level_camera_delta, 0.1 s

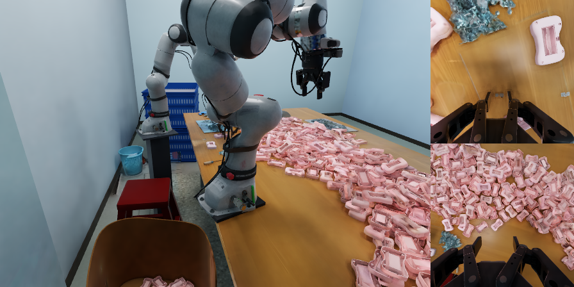R 383 168 956, 16 98 9, 48 0 -88, 70. L 82 508 1416, 0 100 -1, -100 0 7, 38. Camera 527, 0 36 93, 100 0 0

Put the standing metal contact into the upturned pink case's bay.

R500500500500500500501 L500500500500500500496
